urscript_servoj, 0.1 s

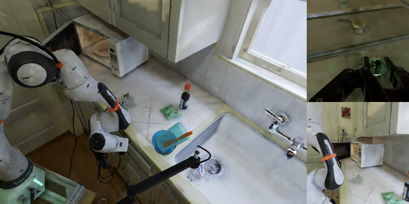R joints -26 30 -11 -140 116 151 -119, 371 -254 -146, 50 8 -86, 40 86 32, 29. Camera -113 -658 827, 64 27 -72, 40 -92 1
servoj([-0.4586, 0.5217, -0.1888, -2.4379, 2.0198, 2.6335, -2.0700])
rq_move(171)

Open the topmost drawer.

servoj([-0.4599, 0.5149, -0.1900, -2.4423, 2.0144, 2.6342, -2.0671])
rq_move(254)
